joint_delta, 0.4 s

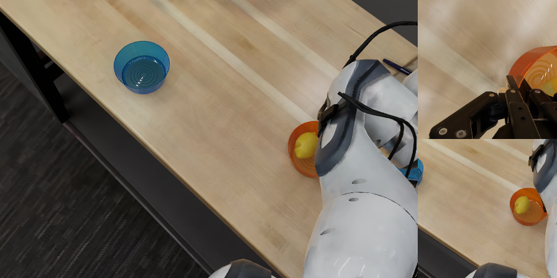R joints -9 38 13 -85 5 113 -38, 667 63 37, -18 20 -96, -58 77 27, 9. Camera 204 39 1002, 31 25 -92, 62 -78 0

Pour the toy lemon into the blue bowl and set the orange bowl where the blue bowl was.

R501510501505502522495491
